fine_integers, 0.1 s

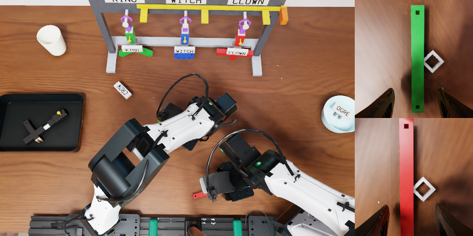R 115 -84 23, -10 32 -94, 96 29 0, 43. L 274 31 28, 19 27 -94, 85 -53 2, 44. Camera 10 43 892, 34 1 -94, 1 -100 0
11464,-8381,2300,-16940,-22857,-2920,4324,27447,3096,2786,-25885,-14362,-4484,4369

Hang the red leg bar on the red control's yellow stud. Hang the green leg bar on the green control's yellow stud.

10805,-8981,1396,-17179,-22681,-2594,4430,27909,3728,1595,-25661,-14162,-4503,4406
